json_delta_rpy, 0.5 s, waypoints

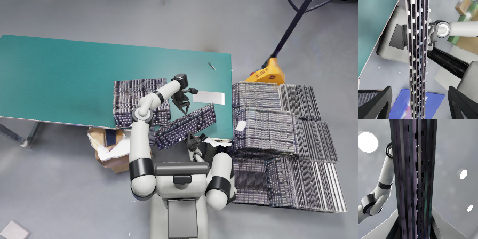R 362 -65 141, 47 21 86, 76 39 -52, 26. L 432 -29 277, -44 -23 -87, -77 -40 50, 59. Camera -192 25 1299, 48 -3 -87, -3 -100 1

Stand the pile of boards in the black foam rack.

{"right": {"position": {"x": 0.9, "y": -0.3, "z": 3.0}, "rotation": {"roll": 0.6, "pitch": -0.5, "yaw": -0.5}, "grip": 0.00}, "left": {"position": {"x": -1.8, "y": -2.4, "z": -5.9}, "rotation": {"roll": -0.4, "pitch": -0.1, "yaw": -0.5}}}
